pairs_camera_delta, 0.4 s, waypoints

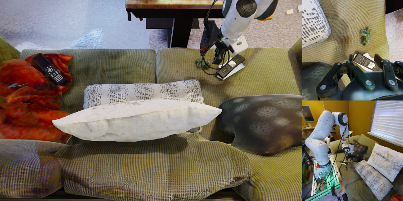R 314 -212 1009, 0 29 96, 28 -92 27, 61. Camera 982, 0 -45 -89

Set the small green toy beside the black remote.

position x=-1 y=-17 z=-33 rotation rx=+0.2 ry=+0.1 rz=+0.2 grip=+1
